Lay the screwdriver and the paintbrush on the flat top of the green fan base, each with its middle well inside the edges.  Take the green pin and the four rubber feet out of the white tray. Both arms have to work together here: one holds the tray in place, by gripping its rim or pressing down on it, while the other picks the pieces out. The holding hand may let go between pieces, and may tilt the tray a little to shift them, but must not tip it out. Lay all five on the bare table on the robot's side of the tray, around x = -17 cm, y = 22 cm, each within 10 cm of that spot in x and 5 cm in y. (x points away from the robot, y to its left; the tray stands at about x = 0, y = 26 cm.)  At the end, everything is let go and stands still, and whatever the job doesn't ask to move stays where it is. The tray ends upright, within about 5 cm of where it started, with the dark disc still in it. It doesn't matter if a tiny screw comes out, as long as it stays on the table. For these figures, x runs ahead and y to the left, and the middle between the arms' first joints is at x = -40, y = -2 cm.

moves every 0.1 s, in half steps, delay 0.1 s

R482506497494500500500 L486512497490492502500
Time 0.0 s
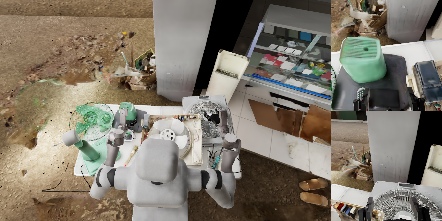C559 R575759410473527592596502528070e584777277 L435794412513560579599499485071e405781288

R462512496488498503500 L472526493480484503500
R450510496486496503500 L468530494476482503479
R454508498488498503500 L468528496476482503479e468488548
R458504498490498502500 L464528496476484507486
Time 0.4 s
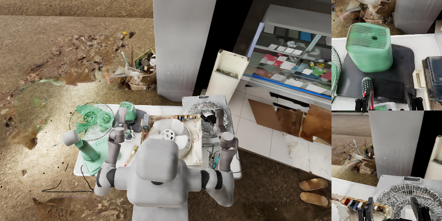C559 R568763409472535589596506528070e583777279 L430799410504571571600498496059e408782292

R460504496490498502500 L462528498476484507500
R466502498492498502500 L468526498478484505500e484488543
R470502499494498502500e507498514 L470520497482486507500
R478502499494498502500e510496510 L476516499486488505500
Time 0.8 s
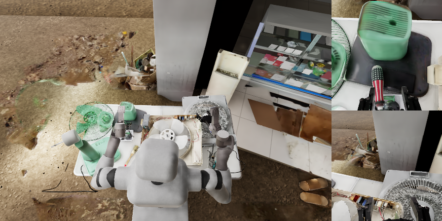C559 R562764408471541587596509528070e582778282 L423805409493581558600503508051e403780301

R488500499 L492510500492496500500e481488519
R490498500 L490506500494496502500e433460523
R490500500498500500500 L486508499492494502500
R488500499e512494503 L478510499492494506500e402416543
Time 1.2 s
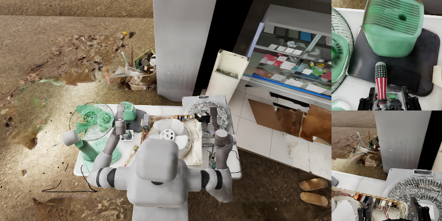C559 R559765408470543585595511528070e583778284 L422808408491585552599503512051e396775306

R490498500498500500500e516492503 L478508501492494506500
R490502498 L482508501492494504500
R490502498496498500500 L484506501494494504500
R494498498 L488502501e477466519
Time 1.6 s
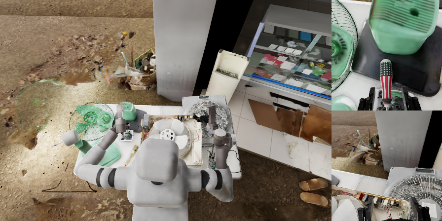C559 R557766408470545584595511528070e585777284 L419810407487588546599506516051e383763312

R498496502e508496500 L494500502e488482511
hold
hold
hold
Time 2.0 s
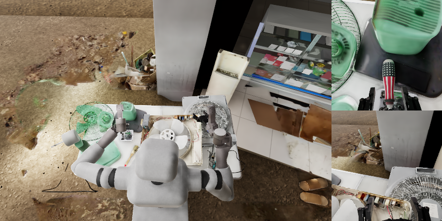C559 R557765408469545584595512529070e586777285 L418810408486588546598508516051e381759315

hold
hold
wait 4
L498524508
L499542516500502500500
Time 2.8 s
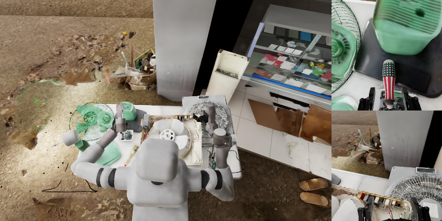C559 R557765408469545584595512529070e586777285 L418811408486588546598507517051e381759315

L501550512
L500542508e500496508
L500526504e494490508
L496516506
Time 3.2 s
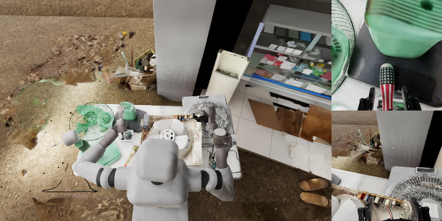C559 R557765408469545584595512529070e586777285 L418819411487588546598507516051e382760316

L496516508
L498518508
L500516508500502500500
L502514506
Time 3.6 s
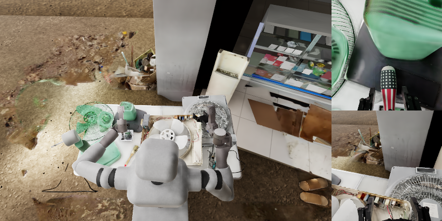C559 R557765408469545584595512529070e586777285 L417822412486588546598507516051e382760316

L500514504
L502514506
L500510504e498494508
L502506502500500500464e496492508
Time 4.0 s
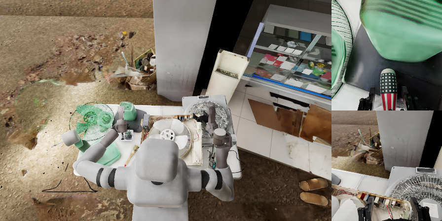C559 R557765408469545584595512529070e586777285 L417825413486588546599507515051e383760317

L498500502500500500464
L500500500500500500475
L500500500500500500485
L500500500500500500485
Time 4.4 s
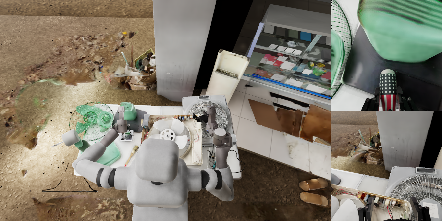C559 R557765408469545584595512529070e585777285 L417825413486588546599507516031e382759317

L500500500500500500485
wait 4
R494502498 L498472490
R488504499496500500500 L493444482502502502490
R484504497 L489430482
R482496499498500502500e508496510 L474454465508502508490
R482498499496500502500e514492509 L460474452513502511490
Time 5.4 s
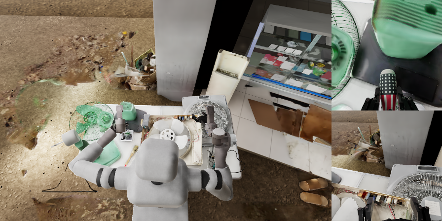C559 R555767407469547583595513528070e585777286 L415815410485587548598508516031e378755315

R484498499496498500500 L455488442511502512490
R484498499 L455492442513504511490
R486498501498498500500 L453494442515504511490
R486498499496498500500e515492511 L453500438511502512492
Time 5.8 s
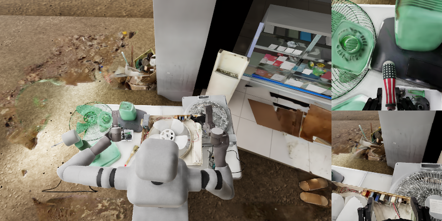C559 R552768407469549581595514528070e586776287 L406812400480580557598514515020e370746304

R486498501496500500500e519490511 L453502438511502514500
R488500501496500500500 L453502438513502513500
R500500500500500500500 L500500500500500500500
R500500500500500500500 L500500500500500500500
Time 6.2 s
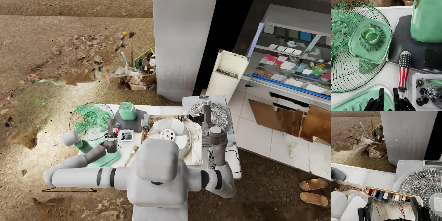C559 R549768407468551580595516528070e588776289 L398811391474573563597520516016e364733297

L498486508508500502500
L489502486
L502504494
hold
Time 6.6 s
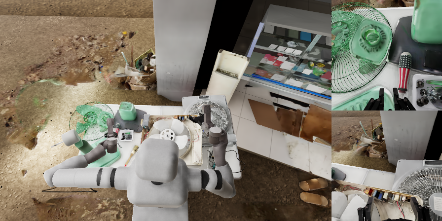C559 R550768406468552579595516528070e588776289 L398810392474572564596520517016e364734297

hold
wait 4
L509512520504510490530
L518524541507520482530
L510528550509522482521
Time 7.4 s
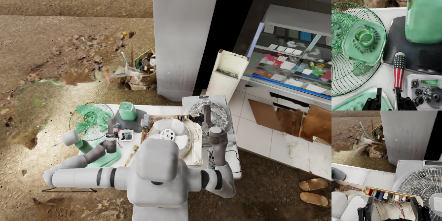C559 R549768407468552579595516528070e588776289 L401812394482572567598515511033e364733296

L510530548509522482505
L506536546507516486500
L502538542506508492500
L506532538504506492500
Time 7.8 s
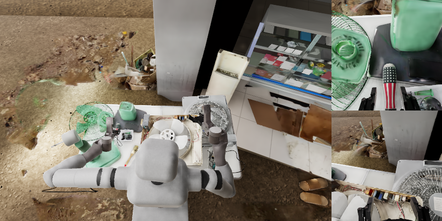C559 R549768407468552579595516528070e588776289 L403819403499570572600503498045e364735297

L503524530502504494500
L499520524
L501518520
L501516516
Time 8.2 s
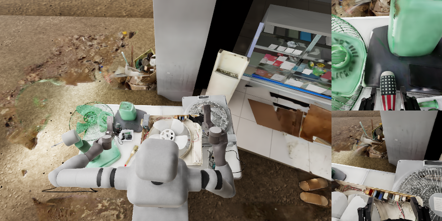C559 R549768407468552579595516528070e588776289 L404824408503568573600500496045e367741298

L501512514
L501512512
L501510512
L501510512
